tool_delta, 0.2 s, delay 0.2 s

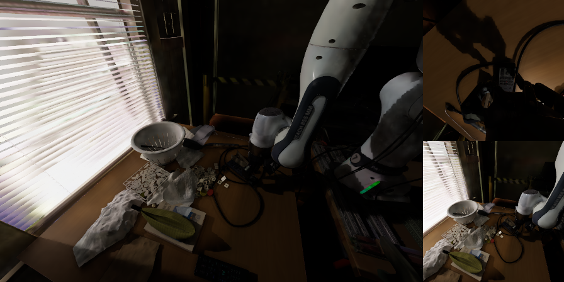R 196 563 420, 0 100 0, -76 0 -65, 59. Camera 596, 0 64 77, 100 -1 0

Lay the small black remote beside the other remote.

R495502511501500499501
